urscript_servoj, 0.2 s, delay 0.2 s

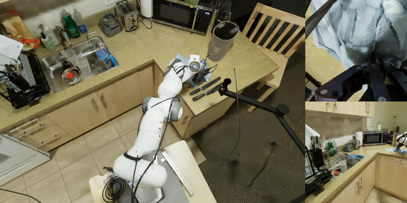R joints -39 70 -13 -58 42 158 -86, 614 -662 43, 48 -35 -81, -9 89 -44, 6. Camera -143 -4 1306, 42 -18 -89, -39 -92 0
servoj([-0.6845, 1.2164, -0.2266, -1.0042, 0.7385, 2.7637, -1.5044])
rq_move(238)

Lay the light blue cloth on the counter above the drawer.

servoj([-0.6876, 1.2304, -0.2196, -0.9871, 0.7427, 2.7921, -1.5164])
rq_move(168)
